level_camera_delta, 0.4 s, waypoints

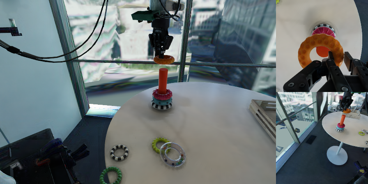R 89 177 653, 0 100 -1, -51 0 86, 25. Camera 428, -1 48 88, 100 3 0

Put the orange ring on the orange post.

R503501508500501500475
